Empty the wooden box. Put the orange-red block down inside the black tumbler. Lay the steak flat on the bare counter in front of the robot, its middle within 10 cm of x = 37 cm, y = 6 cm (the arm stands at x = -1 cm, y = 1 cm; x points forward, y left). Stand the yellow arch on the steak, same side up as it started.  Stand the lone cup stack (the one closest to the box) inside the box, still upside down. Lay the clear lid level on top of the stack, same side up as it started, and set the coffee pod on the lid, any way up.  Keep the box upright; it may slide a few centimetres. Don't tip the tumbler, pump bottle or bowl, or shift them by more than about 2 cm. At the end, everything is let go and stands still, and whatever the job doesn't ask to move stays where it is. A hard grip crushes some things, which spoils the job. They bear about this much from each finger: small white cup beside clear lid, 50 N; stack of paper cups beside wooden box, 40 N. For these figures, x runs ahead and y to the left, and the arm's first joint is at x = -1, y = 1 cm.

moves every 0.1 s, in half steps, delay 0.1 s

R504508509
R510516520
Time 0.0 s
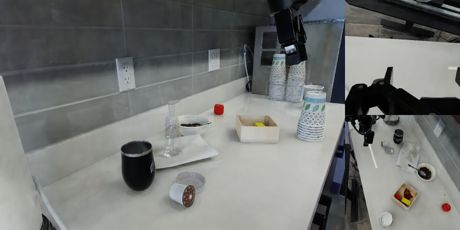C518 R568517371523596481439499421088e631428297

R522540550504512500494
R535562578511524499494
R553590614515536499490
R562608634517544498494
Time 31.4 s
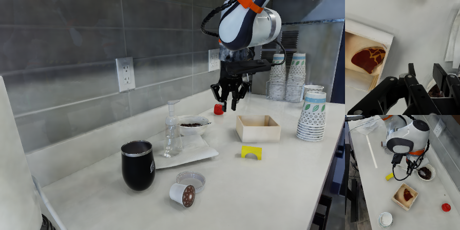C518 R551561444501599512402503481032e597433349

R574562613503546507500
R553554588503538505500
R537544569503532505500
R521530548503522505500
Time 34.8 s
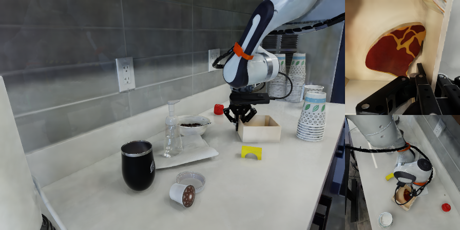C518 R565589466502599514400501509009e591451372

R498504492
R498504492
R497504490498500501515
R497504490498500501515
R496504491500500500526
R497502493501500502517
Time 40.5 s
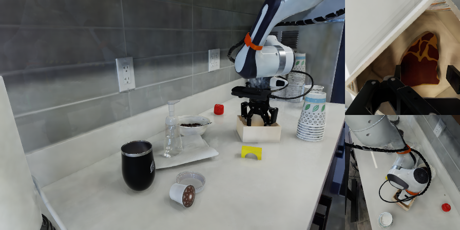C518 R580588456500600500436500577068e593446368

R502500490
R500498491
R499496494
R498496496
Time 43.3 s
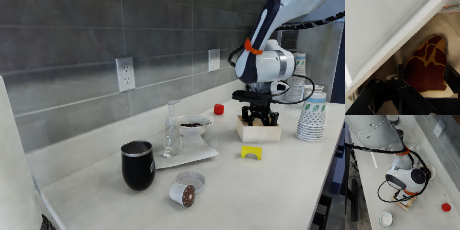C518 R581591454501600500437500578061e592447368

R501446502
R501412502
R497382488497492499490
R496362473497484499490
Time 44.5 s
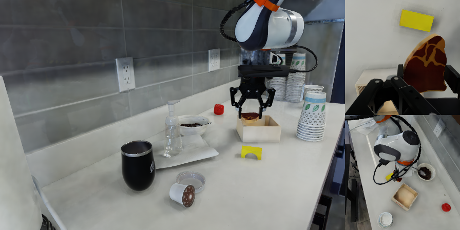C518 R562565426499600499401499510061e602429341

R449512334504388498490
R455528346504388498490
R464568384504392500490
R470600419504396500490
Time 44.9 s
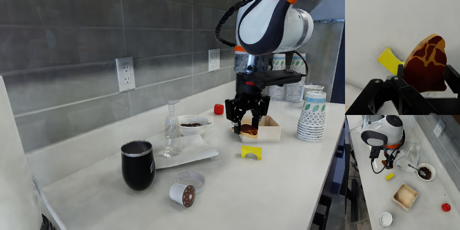C518 R551567401500600499411499455061e604426332

R485616459504410498490
R492622484501422497490
R496604502501444497490
R495586509499464498490
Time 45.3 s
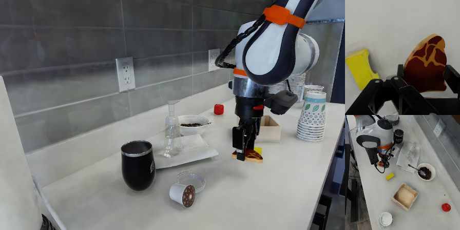C518 R549582392500600500440500420061e598428336

R493560512500480500490
R489542514500490500490
R490530516
R492524515
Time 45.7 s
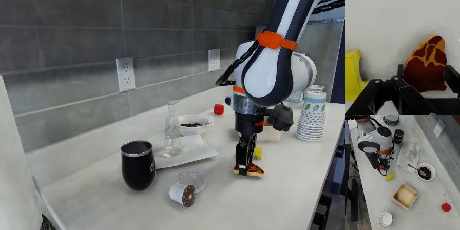C518 R549591391500600500450500414061e591432343

R496512511
R501504506
R501500506
R501500506
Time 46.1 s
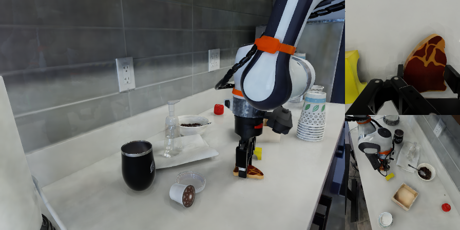C518 R549592392501600500450500413061e590433344

R501500506
R501500506
R501500506
R501500506
R500500504500500500514
R498500505500500500513
R497500504500500500513
R497500504500500500507
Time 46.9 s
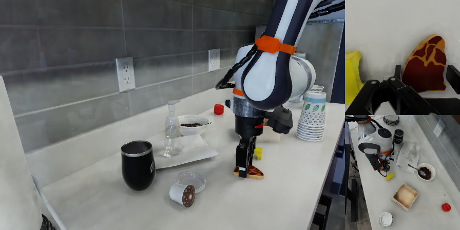C518 R550592392500600500450500413071e590433344

hold
hold
hold
hold
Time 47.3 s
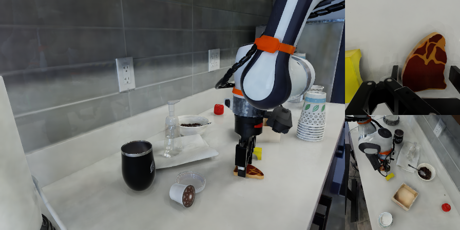C518 R549592392500600500450500413075e590433344

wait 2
R500492500
R500482500
R504454505500496500500
R509426509500494500500
R532420543499488498486
R552422575499482498486
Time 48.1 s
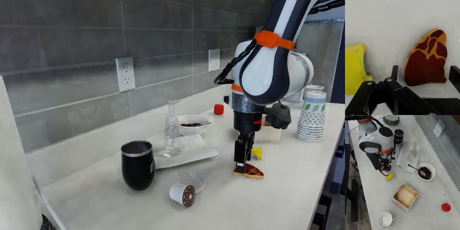C518 R549588394500600500452500413073e592432343

R563450590499480498483
R564476591499482498493
R552498571499484498491
R537510553497488499500
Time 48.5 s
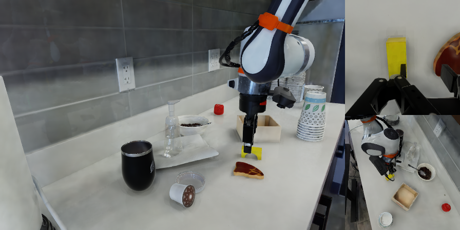C518 R557581407499600501459501409054e598430342

R523514533496492497500
R513514523496494497500
R505510511
R503504505
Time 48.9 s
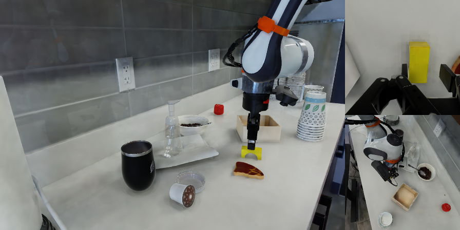C518 R560582413500600502464501407051e598431345

R504502503
hold
R504500500
R504500500
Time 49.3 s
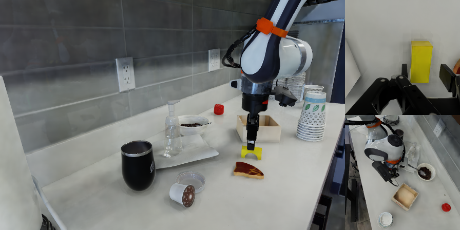C518 R560583413500600501464501407051e597431346

hold
hold
hold
R496500497
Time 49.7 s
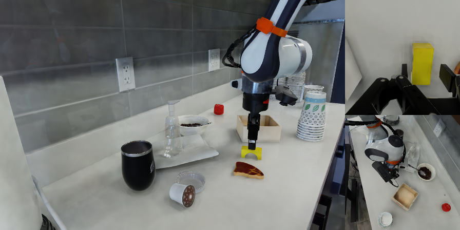C518 R561582414500600500464501407051e598431346

R496500495
R496500497
hold
hold
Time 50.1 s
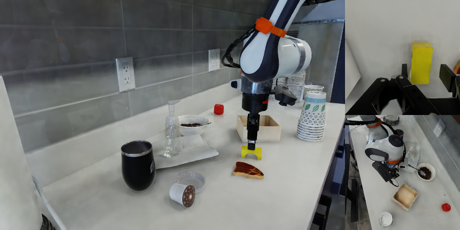C518 R561583413500600500465500406051e597432346

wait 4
R499508503
R499518507500502500500
R497526512
R494532516
R494532516
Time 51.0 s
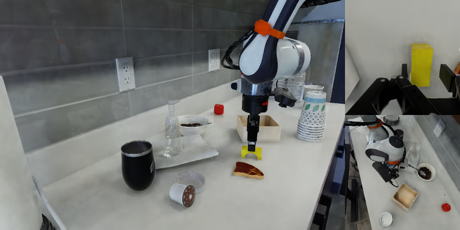C518 R561584413501600499464500407051e596432347

R494532516
R495528513
R494522512
R499508503
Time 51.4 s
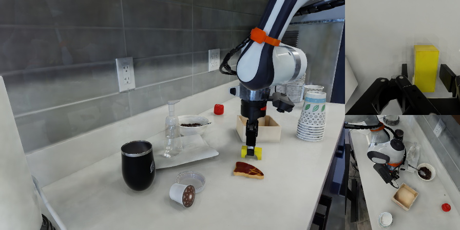C518 R561588414502600499463499407051e594434350

R503496496
R503494496
R501492497
R501492497504500503460
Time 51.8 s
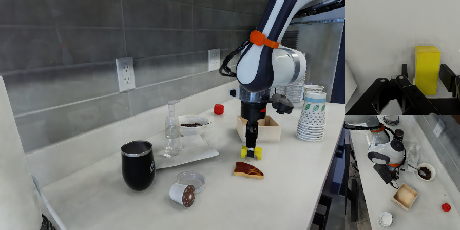C518 R561589414502600498463499407051e594435351

R501492497504500503460
R501492497504500503460
R501492497504500503463
R503482496504500503471
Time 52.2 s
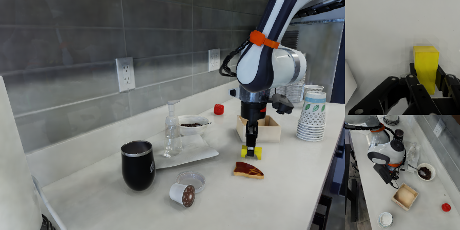C518 R561589414502600499463499407030e594435351

R502472495504500503471
R498446486504500503471
R493424477
R479426443500504500490
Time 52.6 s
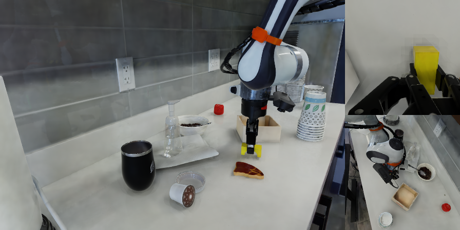C518 R561586414500600501463501407029e595433348

R469434413
R461458390499506498490
R460476379498508496490
R465502390498508496490
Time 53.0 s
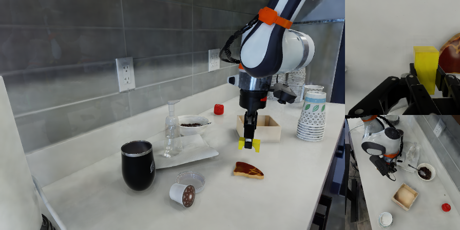C518 R555578404499600500462500408029e599429339

R468518409500508496490
R478530444503506496490
R486536471504506498490
R494534492
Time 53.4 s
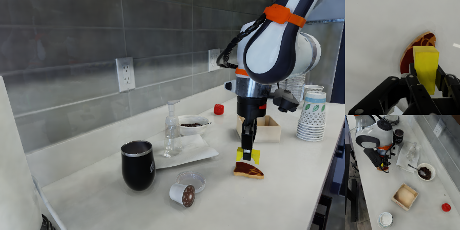C518 R550580391499600499459499409029e599428335

R498534501
R497532504
R495528504
R498518501
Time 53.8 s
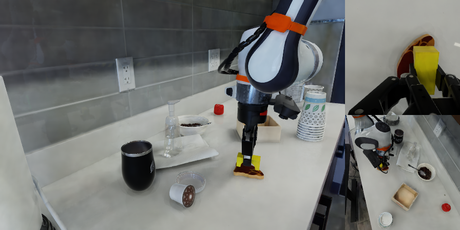C518 R550584390499600500459500409029e597429337

R501508497
R501504497
hold
hold
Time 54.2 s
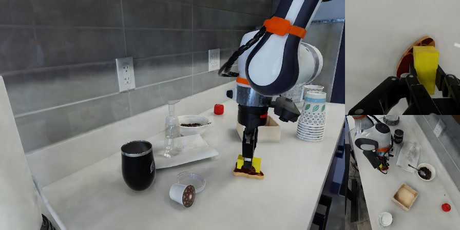C518 R551585390499600500459500409029e596429338

hold
hold
hold
R497500499500500500519
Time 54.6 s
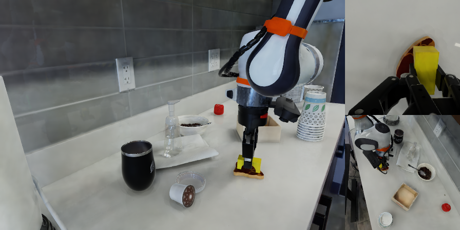C518 R551585390500600500458500409029e596429338

R500502500500500500519
R500500500500500500519
R501500502500500500512
hold
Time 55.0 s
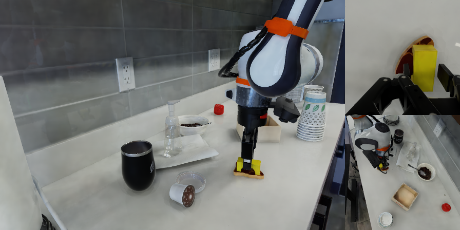C518 R550585389500600500458500409047e596429338

hold
hold
R501488502
R501474502
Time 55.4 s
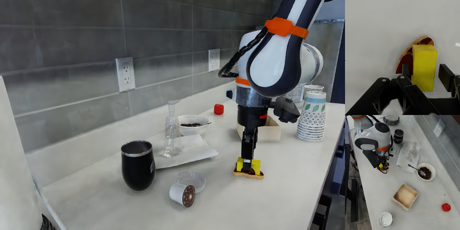C518 R550585389500600500458500409049e597429337

R511440508
R519408517
R556384547499500498507
R586372574499498498507
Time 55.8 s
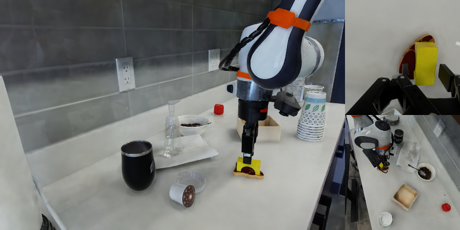C518 R551579391500600501457501410049e600427334

R617376595497498499510
R632384603497496499505
R638394602496496500509
R638402598496496500505
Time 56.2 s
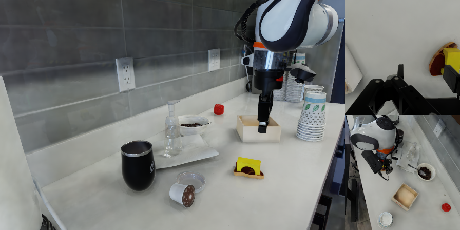C518 R568563406500600502456502410061e612424325

R639410595496494500509
R640414593496494500505
R642424594496494500511
R643430595496494500506
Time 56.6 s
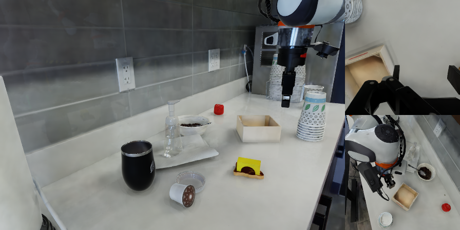C518 R590550421501600502455502411071e618424321

R646448601496494500510
R648466604494494501500
R633496601493494499508
R615520596491494500500
